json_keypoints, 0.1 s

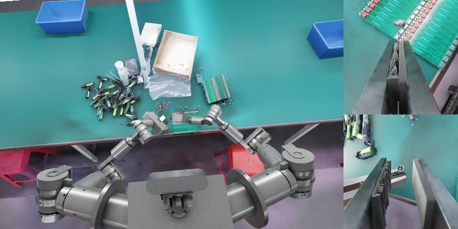R 506 -16 131, 42 66 -62, 10 -72 -69, 17. L 501 28 97, 36 -52 -78, -82 -58 0, 1. Camera -105 10 1381, 46 -2 -89, -8 -100 -2
{"right": {"points": [456.2, -95.7, 206.0, 504.5, -3.1, 144.0, 508.2, -29.7, 118.3]}, "left": {"points": [457.9, 90.4, 190.2, 493.0, 22.6, 97.1, 509.7, 34.4, 97.0]}}

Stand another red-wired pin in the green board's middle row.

{"right": {"points": [456.4, -94.4, 207.1, 504.8, -1.7, 145.3, 508.0, -28.6, 119.0]}, "left": {"points": [457.9, 90.2, 190.3, 493.1, 22.6, 97.1, 509.5, 34.2, 97.1]}}
